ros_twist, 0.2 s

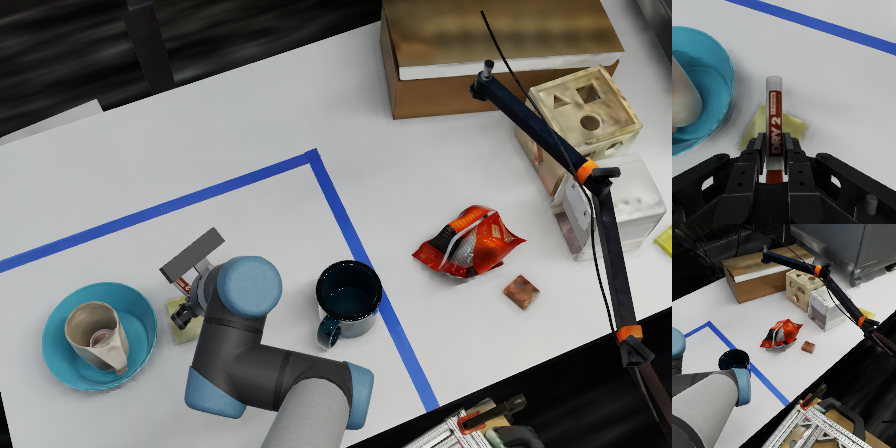R 394 12 106, 44 23 -87, 38 -92 -5, 16. Camera -128 6 1235, 44 -19 -88, -39 -92 0

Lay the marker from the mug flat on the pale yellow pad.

twist: {linear: {x: 0.008, y: 0.025, z: -0.118}, angular: {x: -0.12, y: -0.12, z: 0.25}}
gripper: {position: 0.000}
